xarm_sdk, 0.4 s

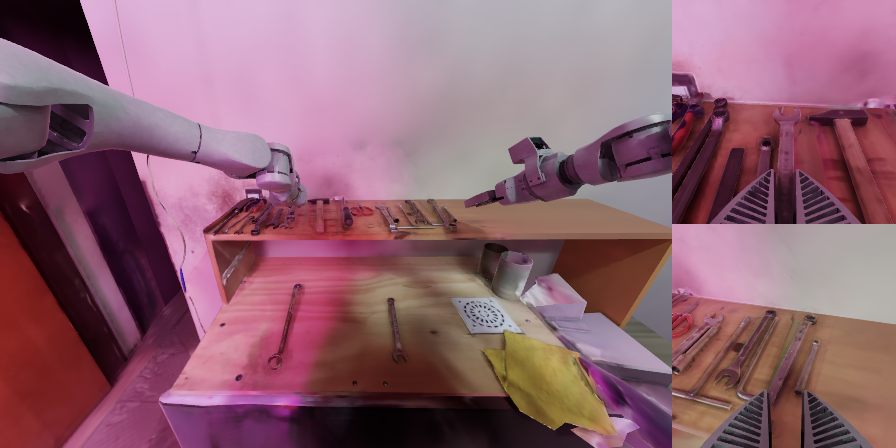R 701 -358 375, 81 22 -55, 26 -96 -1, 27. L 830 170 328, 83 6 -55, 7 -100 0, 15. Base. Camera 48 18 611, 91 1 -41, 1 -100 -1
right.set_servo_cartesian([701.3, -357.8, 375.0, -179.4, -56.7, 14.7])
right.set_gripper_position(192)
left.set_servo_cartesian([830.2, 169.9, 327.5, -179.7, -56.7, 3.6])
left.set_gripper_position(105)
base.move(0.0, 0.0, 0.0)

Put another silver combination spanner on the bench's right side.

right.set_gripper_position(194)
left.set_servo_cartesian([826.9, 169.7, 348.9, -179.7, -56.8, 3.6])
left.set_gripper_position(0)
